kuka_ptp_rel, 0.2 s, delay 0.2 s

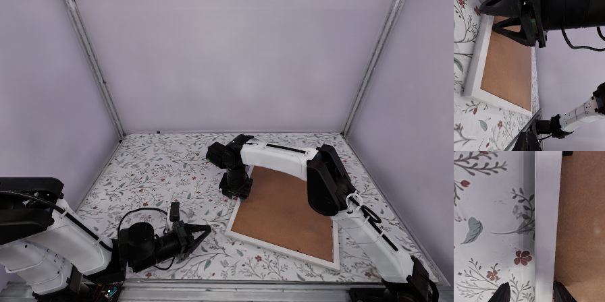R joints 53 144 130 -72 5 70, 314 -11 30, 12 -1 -99, -31 -95 -2, 35. L joints -73 91 10 70 -15 -83, 142 74 104, 52 -84 -18, -7 -25 97, 0. Camera -179 3 650, 77 2 -63, 2 -100 -2

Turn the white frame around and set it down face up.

R: PTP_REL {A1 -0.67, A2 0.57, A3 2.28, A4 -1.70, A5 -0.12, A6 -1.04}
R: GRIP(36.0)
